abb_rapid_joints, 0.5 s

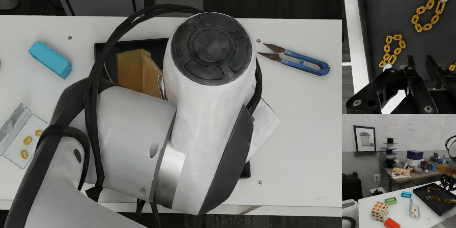R joints 21 37 -23 -113 23 146 70, 617 -20 59, 3 1 -100, 100 5 3, 24. Camera 448 5 858, 22 2 -98, 1 -100 -2
MoveAbsJ [20.9,36.6,-23.0,-112.6,22.6,146.5,70.1], vmax, fine, tool0;
g_MoveTo 23.6;

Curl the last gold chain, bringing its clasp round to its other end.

MoveAbsJ [15.2,45.1,-17.0,-96.3,16.1,138.9,49.8], vmax, fine, tool0;
g_MoveTo 24.2;
